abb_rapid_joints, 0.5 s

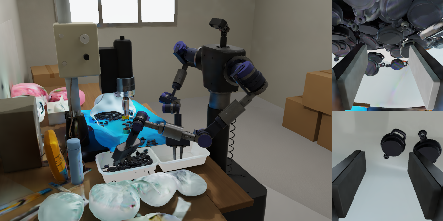R joints 134 -107 -131 -62 22 74 147, 328 209 40, 18 46 -87, -98 -3 -22, 36. L joints 43 89 -78 -60 -28 79 -147, 674 187 71, 26 -43 -86, 86 50 0, 36. Camera 935 1678 930, -32 -88 -34, -94 34 0
T_ROB_R: MoveAbsJ [133.5,-107.3,-131.0,-62.3,22.3,74.0,146.9], vmax, fine, tool0;
T_ROB_R: g_MoveTo 36.0;
T_ROB_L: MoveAbsJ [43.3,88.6,-77.8,-60.1,-28.4,79.1,-147.1], vmax, fine, tool0;
T_ROB_L: g_MoveTo 36.3;

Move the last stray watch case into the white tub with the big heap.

T_ROB_R: MoveAbsJ [133.9,-107.4,-130.6,-63.7,22.3,75.5,147.3], vmax, fine, tool0;
T_ROB_R: g_MoveTo 34.6;
T_ROB_L: MoveAbsJ [43.0,88.5,-77.9,-61.4,-28.3,80.5,-147.6], vmax, fine, tool0;
T_ROB_L: g_MoveTo 34.6;
